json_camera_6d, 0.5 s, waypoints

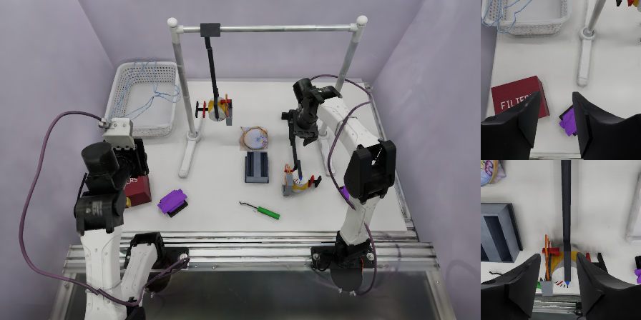R 204 -66 986, -6 28 96, 100 5 4, 42. L -285 -14 770, -2 -57 82, 100 -1 1, 39. Camera 956, 0 -50 -87
{"right": {"position": [0.204, -0.066, 0.986], "rotation": [0.033, -0.960, 0.280, 0.998, 0.047, 0.044], "gripper": 0.042}, "left": {"position": [-0.285, -0.014, 0.770], "rotation": [-0.003, -0.820, -0.572, 1.000, -0.014, 0.014], "gripper": 0.039}}

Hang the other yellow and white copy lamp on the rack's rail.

{"right": {"position": [0.217, -0.047, 1.002], "rotation": [0.017, -0.923, 0.383, 0.998, 0.041, 0.055], "gripper": 0.042}, "left": {"position": [-0.285, -0.014, 0.770], "rotation": [-0.003, -0.820, -0.572, 1.000, -0.014, 0.014], "gripper": 0.040}}
